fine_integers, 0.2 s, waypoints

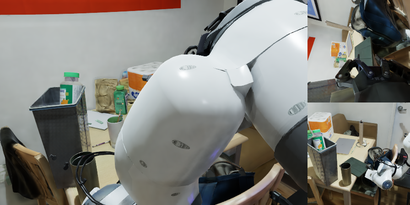R 435 270 78, 56 -72 -41, -41 19 -89, 62. Camera -45 495 612, 79 -48 -37, -53 -85 -4
43455,27026,7788,-10366,22274,-15427,6225

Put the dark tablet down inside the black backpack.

45869,27486,1894,-8892,19636,-16932,6226
